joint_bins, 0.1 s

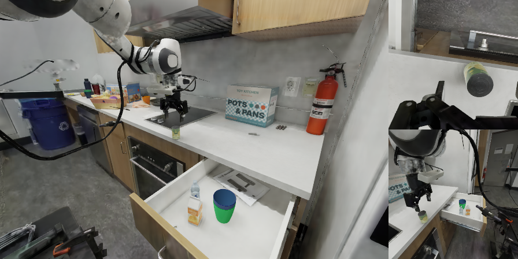R joints 7 29 10 -90 -4 119 9, 668 180 108, 1 2 -100, -14 99 2, 88. Camera 164 -373 355, 71 60 -37, 64 -77 -1

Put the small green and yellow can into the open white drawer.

129 130 128 131 128 127 128 255
